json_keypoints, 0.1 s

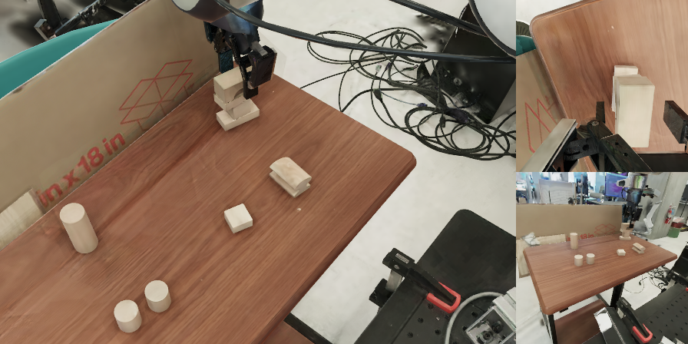R 677 -154 81, -1 0 -100, -97 23 1, 60. Camera 199 333 749, 41 -45 -79, -74 -67 0
{"arm": {"points": [678.2, -154.5, 201.3, 716.1, -163.5, 80.9, 638.4, -144.7, 81.6]}}

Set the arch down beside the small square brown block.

{"arm": {"points": [678.4, -154.0, 198.1, 717.4, -163.3, 78.1, 639.9, -144.2, 78.0]}}
